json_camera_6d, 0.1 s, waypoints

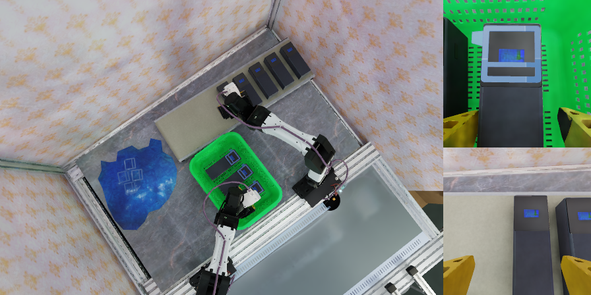R 37 -193 1309, -34 -42 84, 84 -54 7, 77. L 104 219 1356, 45 -19 87, 58 81 -12, 70. Camera 1424, 0 -13 -99
{"right": {"position": [0.037, -0.193, 1.309], "rotation": [-0.419, -0.732, -0.536, 0.842, -0.535, 0.073], "gripper": 0.077}, "left": {"position": [0.104, 0.219, 1.356], "rotation": [0.683, -0.557, -0.473, 0.575, 0.809, -0.122], "gripper": 0.070}}

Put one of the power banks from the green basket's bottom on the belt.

{"right": {"position": [0.037, -0.193, 1.308], "rotation": [-0.419, -0.736, -0.532, 0.843, -0.533, 0.074], "gripper": 0.078}, "left": {"position": [0.107, 0.215, 1.362], "rotation": [0.683, -0.538, -0.494, 0.568, 0.816, -0.104], "gripper": 0.064}}
